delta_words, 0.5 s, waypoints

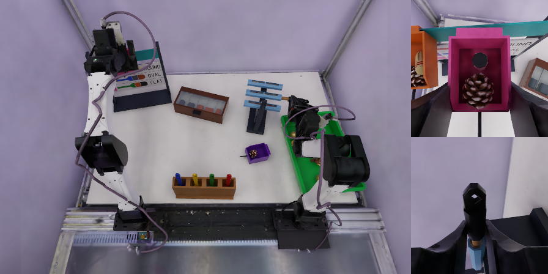R 351 809 617, 21 12 97, -3 99 -12, 22. L -324 645 678, -12 56 82, 99 1 14, 66. Camera 973, -2 88 48, 100 3 0

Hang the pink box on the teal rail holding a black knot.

R right 0 tipaway 0 close 22 L left 10 down 8 away 6 tipnear 1 ccw 3 close 41
